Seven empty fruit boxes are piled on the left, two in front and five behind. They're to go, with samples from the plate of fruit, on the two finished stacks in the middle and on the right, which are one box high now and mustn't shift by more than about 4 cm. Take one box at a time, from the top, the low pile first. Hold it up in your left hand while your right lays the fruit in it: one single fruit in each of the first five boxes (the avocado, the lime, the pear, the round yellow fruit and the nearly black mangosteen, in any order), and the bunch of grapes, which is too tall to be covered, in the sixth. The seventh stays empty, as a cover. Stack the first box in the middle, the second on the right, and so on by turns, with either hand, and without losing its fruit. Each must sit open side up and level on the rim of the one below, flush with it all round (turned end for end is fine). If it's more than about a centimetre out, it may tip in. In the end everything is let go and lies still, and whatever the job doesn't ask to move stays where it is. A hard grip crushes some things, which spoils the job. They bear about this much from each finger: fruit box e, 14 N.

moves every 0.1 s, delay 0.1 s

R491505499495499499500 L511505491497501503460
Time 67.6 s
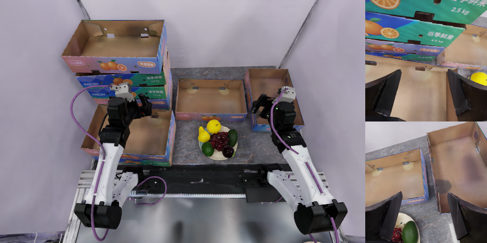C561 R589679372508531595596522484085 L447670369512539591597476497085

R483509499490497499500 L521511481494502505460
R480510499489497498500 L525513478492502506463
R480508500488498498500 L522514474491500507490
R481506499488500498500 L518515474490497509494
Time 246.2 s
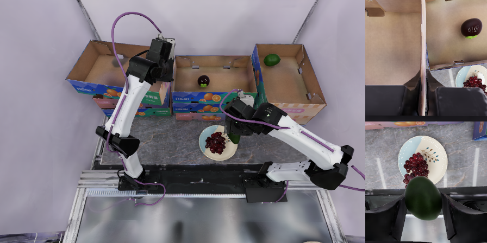C561 R550681339494586551599511493060 L479648390512568573598504481004

R493483488503482499500 L509499451498510501500
R492481488503481499500 L509498450499511501500
R492482487503481499500 L508499450499511501500
R493484487503482499500 L506501455499510501500
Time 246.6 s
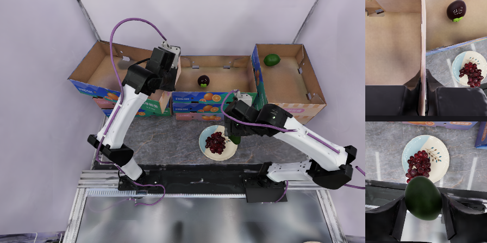C561 R548676336487584553599509509060 L484646376520568571595504469004

R494485487503482500500 L506503456499510501500
R494485487502482500500 L506505456499510502500
R494485488502483500500 L506506457498510502500
R492484487502482500500 L505506456498510502500
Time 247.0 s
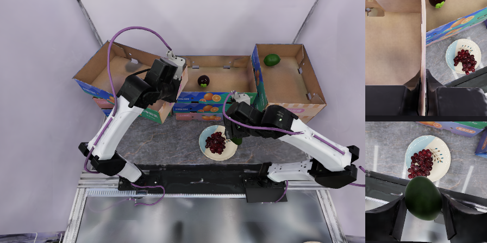C561 R547672334481582553597507523060 L489645362530567568590504457004

R492485485502482500500 L503506456499510502500
R493487486501483500500 L501508460499509503500
R494487486501483500500 L501508459499509502500
R495486486501483500500 L500507459499509502500
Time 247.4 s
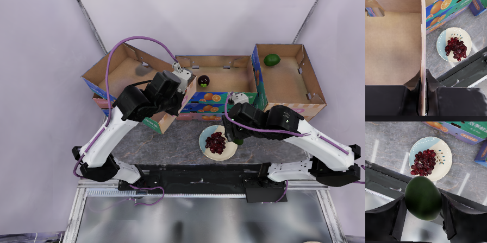C561 R545667331475581553593505535060 L493645349540567563583503444004

R494487486501484501500 L499509463499508503500
R494487485500484501500 L498508461499509503500
R495487485500484501500 L497509461500508503500
R495488486500485501500 L496510465500507504500
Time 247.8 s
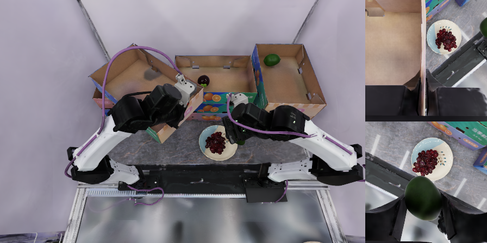C561 R544664329471580552589504545060 L496644337547567557576503435004

R495489486500486500500 L495509464500508504500
R496490486500486500500 L494508464500508504500
R496491487500487500500 L494509469500506504500
R497492489499488500500 L494508466500507504500
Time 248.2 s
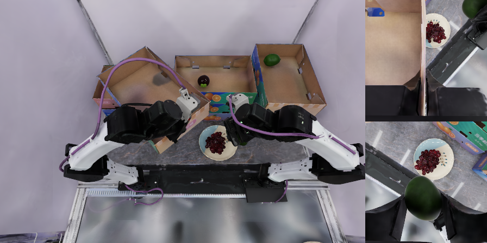C561 R544660326465579550584502554060 L498644322556567549564503423004

R497493489499489500500 L493508466500507504500
R497493490499490501500 L492508470501506504500
R496493490499489501500 L492505468501506503500
R496492490499489501500 L491503468502505503500
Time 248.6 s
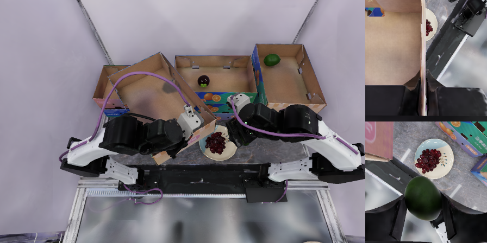C561 R545657325463579549581501559060 L500645309561568540553503415004

R496491490499489501500 L490501472502504502500
R496491490499489501500 L492500471502505502500
R496492491499490500500 L493502471502504502500
R497494492498491500500 L494504475503503503500
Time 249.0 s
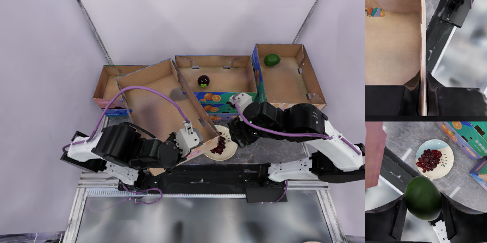C561 R546654323460578548577501564060 L499644296566567532542502409004

R497494493498491501500 L496508472503506503500
R498494495498491501500 L498510473504507503500
R497496496498492501500 L498510481504505502500
R497494497499493501500 L499516478504507502500
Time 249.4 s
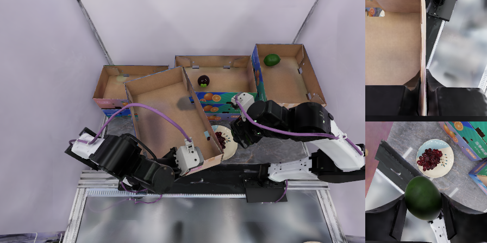C561 R547652322458578546574501567060 L499644284570568523531501405004

R498493498499494501500 L501523477504508502500
R497494498499494501500 L502521483505505502500
R497494499499495502500 L503526483503507500500
R496495500499495502500 L505530486502507499500
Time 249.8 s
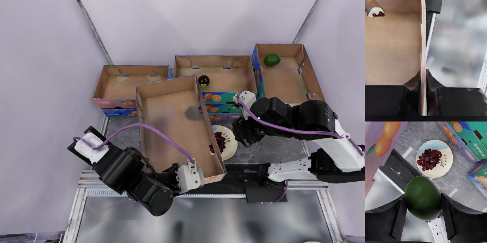C561 R548650323457578545572500569060 L499649275570569517520503402004

R495495500499495502500 L504533489503507499500
R493495500499495503500 L508534490502510499500
R492496500498495503500 L514536491501513498500
R492496499498495503500 L515538493501513499500
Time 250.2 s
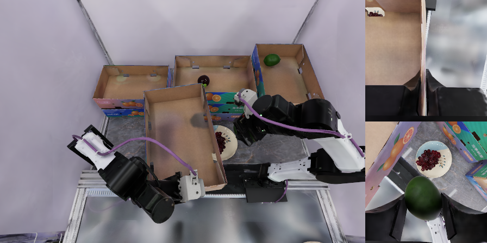C561 R548649323457578545572500569060 L500659271571569513513504401004

R488496499498496503500 L519539494501515499500
R485498498499495502500 L524537493500517498500
R485499498499496502500 L522533494500517498500
R482504497499496502500 L525527494500518497500
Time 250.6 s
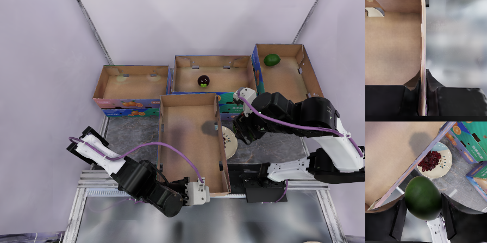C561 R547649324457578545572500570060 L505671271571570505502505400004

R479505496499497503500 L527519493500519497500
R477507497499497503500 L527515495499518497500
R477509499499499503500 L525512496500516497500
R477510501499500503500 L522512495500514499500
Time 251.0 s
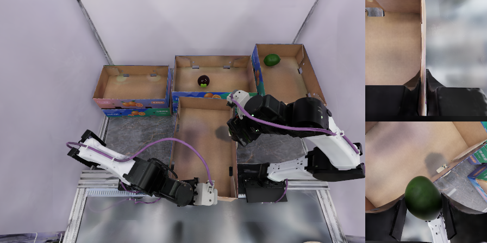C561 R544650323457580542570500572060 L512676271572569495489504401004

R477510501500500503500 L518510495501513499500
R479509501500500504500 L515509496501511499500
R480507500500500504500 L513506497500509499500
R482506501500500504500 L512504498500508499500
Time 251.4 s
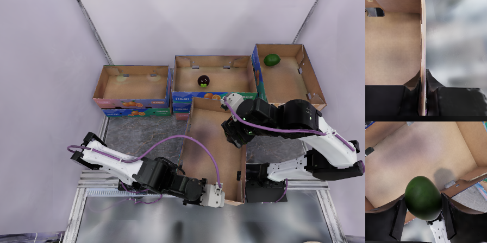C561 R541654323458580542570499571060 L517678270571569488480504402004

R482505500500500504500 L512504499500507499500
R482507500500499504500 L513502499500507498500
R484506500500499503500 L511499499500506497500
R486504500500499503500 L509497498499505497500
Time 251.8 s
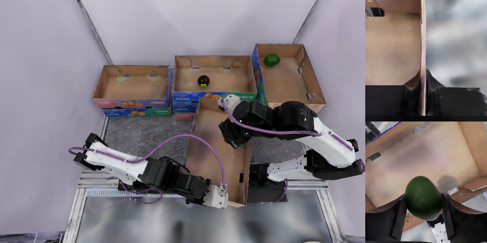C561 R539655323458580542570499571060 L519681270569571486475504403004

R488501500500499504500 L507496498499504496500
R488501500500499504500 L507495499499503496500
R489501500500499504500 L507495499499502496500
R489502500500499503500 L506496500499501497500
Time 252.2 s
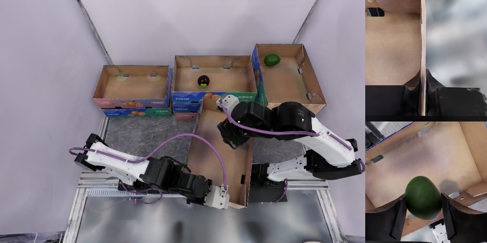C561 R538655323458580543570500571060 L519681270569570484473504404004

R491501500 L505497500
R494500499 L503498499
R496500499
R498501499
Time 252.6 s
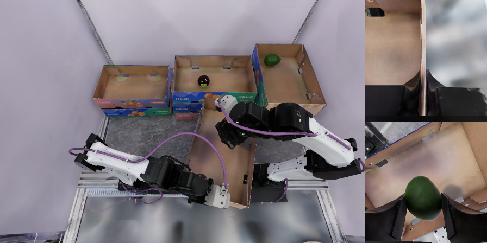C561 R535656323456579543570501571060 L521680270571569483472504404004

hold
hold
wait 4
R501516499497500497490
R501531498494500494490
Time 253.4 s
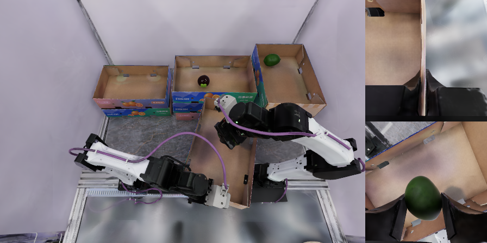C561 R535656323455579543570501571060 L521679270571568482472504404004

R501538498493500492490
R500538499492500493490
R498537501492501495490
R498539501492501494490
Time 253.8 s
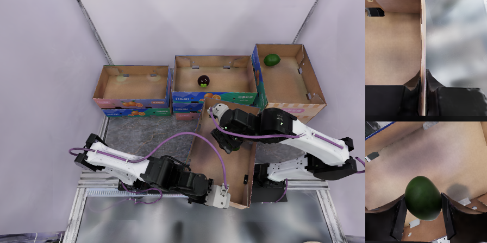C561 R536669322464586536570498572059 L521679270571568482472504404004

R498537500494500495490
R497534500495500497490
R497527501497500499490
R497520502
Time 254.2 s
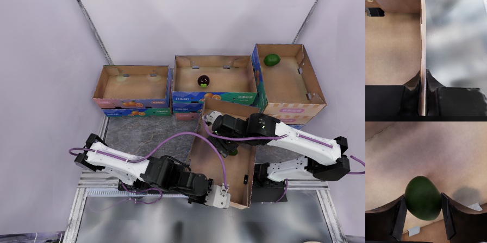C561 R536682321472591530570498572059 L521679270571568482472504404004

R497509503
R498502503500500503490
R499498503500500503518
R500497503500500502518
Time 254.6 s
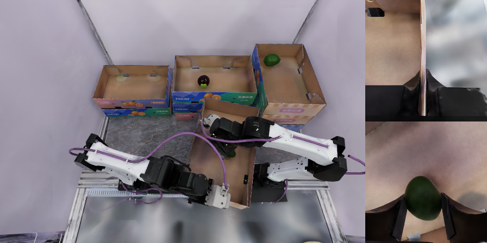C561 R535687321472591529570499571060 L521680270571568482472504404004

R502498502500500501515
R503498501
R503498501
R503498501
